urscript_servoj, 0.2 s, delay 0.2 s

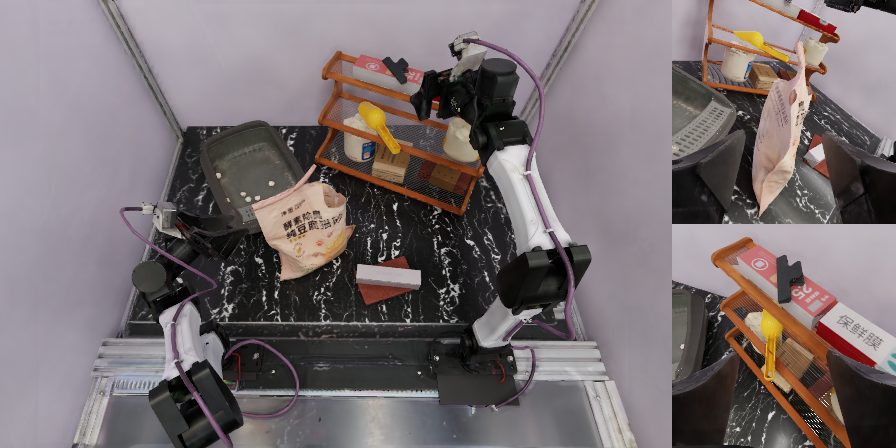R joints 7 96 102 -19 -17 -3, 496 -190 387, 89 41 -20, 41 -91 -1, 80. L joints 30 42 13 60 70 -53, 229 246 264, 73 -66 18, -67 -63 41, 74. Camera -174 4 948, 51 2 -86, 1 -100 -2
servoj([0.1298, 1.6730, 1.7882, -0.3289, -0.2892, -0.0460]) # right
rq_move(16) # right
servoj([0.5260, 0.7401, 0.2234, 1.0422, 1.2245, -0.9320]) # left
rq_move(31) # left

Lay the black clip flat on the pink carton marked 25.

halt
